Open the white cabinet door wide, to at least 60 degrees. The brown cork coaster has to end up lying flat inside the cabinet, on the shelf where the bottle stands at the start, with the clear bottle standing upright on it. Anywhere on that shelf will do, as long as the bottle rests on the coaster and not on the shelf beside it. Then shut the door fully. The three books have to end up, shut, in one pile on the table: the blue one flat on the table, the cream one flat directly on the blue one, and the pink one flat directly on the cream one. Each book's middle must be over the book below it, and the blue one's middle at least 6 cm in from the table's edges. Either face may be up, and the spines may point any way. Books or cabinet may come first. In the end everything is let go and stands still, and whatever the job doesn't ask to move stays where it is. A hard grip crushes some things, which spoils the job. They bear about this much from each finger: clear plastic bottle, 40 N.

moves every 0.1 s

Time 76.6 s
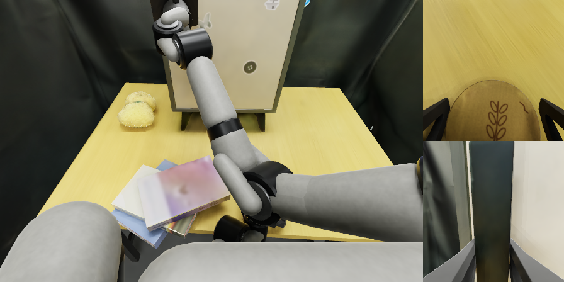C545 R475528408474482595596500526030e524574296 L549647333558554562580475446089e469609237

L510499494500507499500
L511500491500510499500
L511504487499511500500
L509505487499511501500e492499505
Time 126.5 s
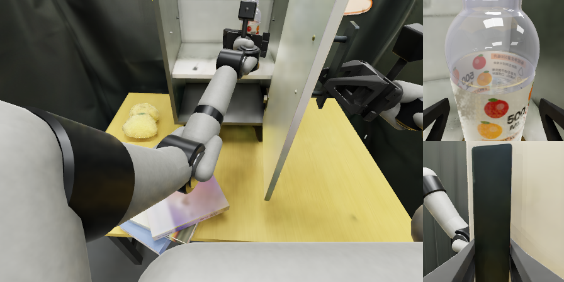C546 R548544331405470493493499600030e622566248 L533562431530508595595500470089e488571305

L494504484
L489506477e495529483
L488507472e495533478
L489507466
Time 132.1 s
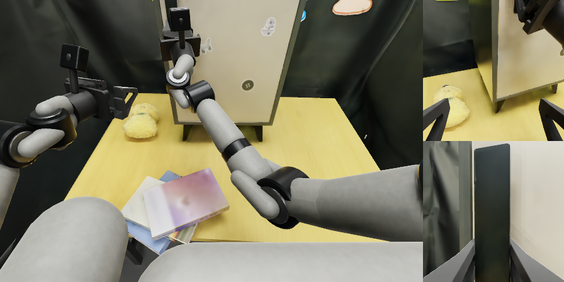C546 R476544408473459587596500530030e533580296 L447568363535521591593500464089e424585239

R500497501
R500498501
R500497501
R500497501
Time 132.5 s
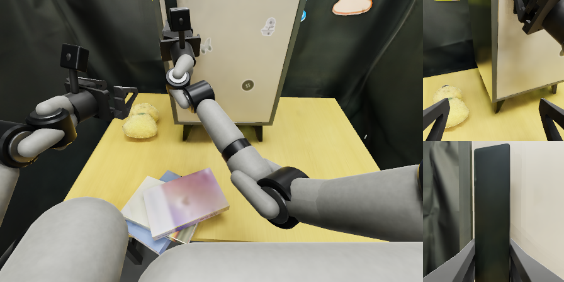C546 R475544408473459587596500530030e533580296 L447568363535521591593500464089e424585239

R500497501
R500497501
R500496501
R500497501
R500497501
R500497501
R499497501500499500531
R500496501501499500531
R501494501501499500521
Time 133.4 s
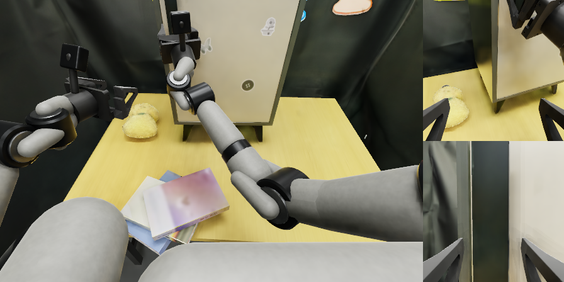C546 R475546409472461588595500530058e533580296 L447568363535521591593500464089e424585239

R500490499
R500492499
R500493499
R499496500
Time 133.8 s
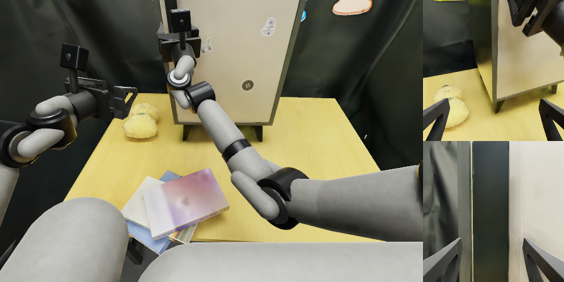C546 R475545408472460587595499530060e533580296 L447568363535521591593500464089e424585239

R500497500
hold
R501500498
R501501496
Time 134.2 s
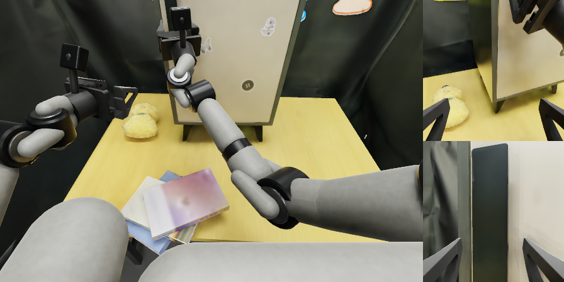C546 R476544408472459587595499530060e533580296 L447568363535521591593500464089e424585239

R502504491
R502511488e497516485
R506515483e497522478
R507518480
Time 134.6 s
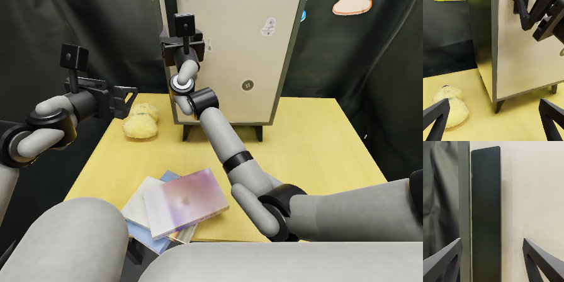C546 R478546403473459587595500530060e533587290 L447568363535521591593500464089e424585239

R505514474
R508517474
R508520476e497522469
R508519479e491519468
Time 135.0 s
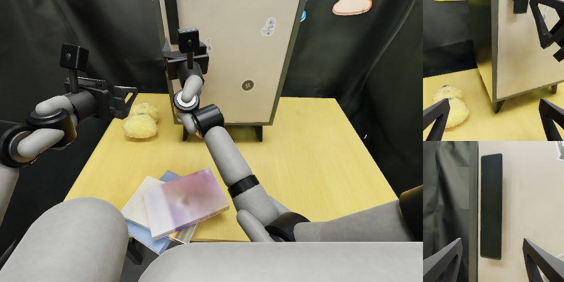C546 R480549394472458586595498530060e535594282 L447568363535521591593500464089e424585239

R504516485
R501506489
R501501494
R499502497e494501493
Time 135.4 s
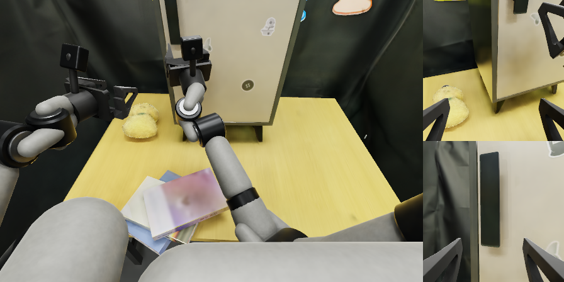C546 R482552389473458587595500530060e534597276 L447568363535521591593500464089e424585239

R498504499e493501493
R499503499
hold
hold
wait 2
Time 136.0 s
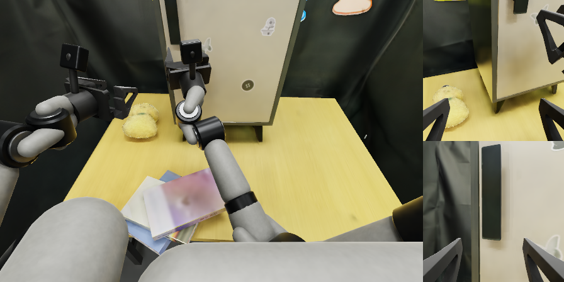C546 R482554389472460587595499530060e533598275 L447568363535521591593500464089e424585239

hold
hold
hold
hold
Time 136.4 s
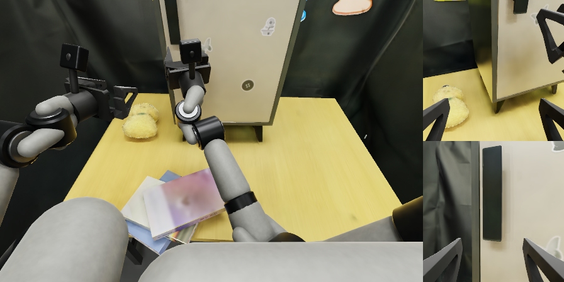C546 R482554389472460587595499530060e533598275 L447568363535521591593500464089e424585239

hold
hold
hold
hold
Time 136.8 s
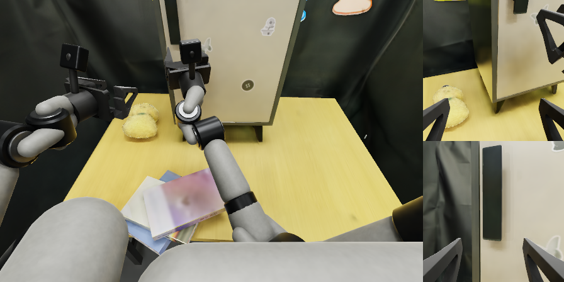C546 R482554389472460587595499530060e533598275 L447568363535521591593500464089e424585239

hold
hold
hold
hold
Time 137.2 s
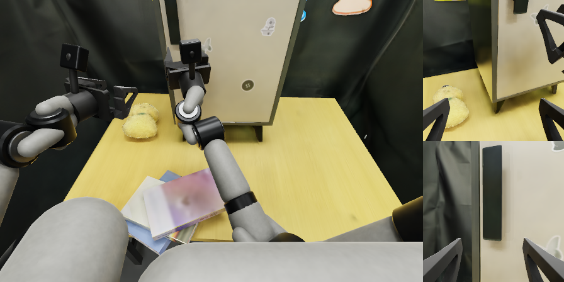C546 R482554389472460587595499530060e533598275 L447568363535521591593500464089e424585239

done
